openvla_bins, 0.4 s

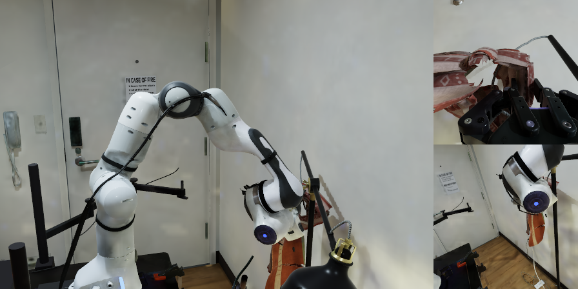R 303 182 1529, 47 -25 85, 18 -91 -37, 30. Camera 850, 0 -96 -26

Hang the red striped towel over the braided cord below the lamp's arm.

128 128 128 128 128 129 0
